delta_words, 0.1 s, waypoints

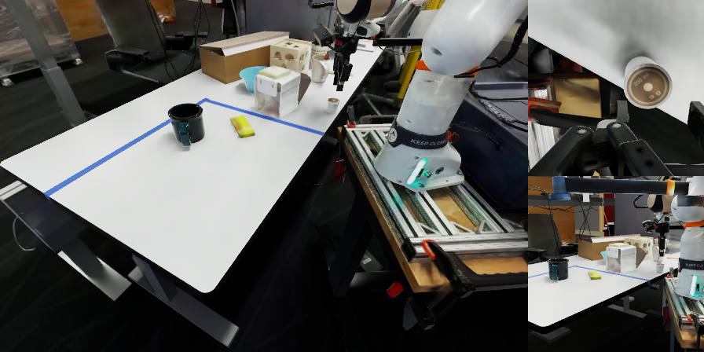R 269 363 902, 1 100 -1, -1 1 100, 50. Camera 466, 1 66 75, 100 -1 0

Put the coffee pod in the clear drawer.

R left 2 down 2 tipaway 0 close 1
